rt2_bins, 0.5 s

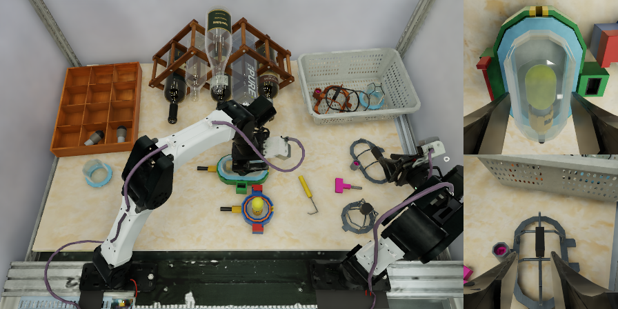R 305 -445 97, 92 36 -17, 35 -93 -8, 34. L 314 -39 58, -2 -26 -97, -100 6 0, 63. Camera -153 -37 957, 48 4 -87, 0 -100 -4

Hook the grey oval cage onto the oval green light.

0 128 128 128 128 128 128 160 128 128 126 128 128 128 28
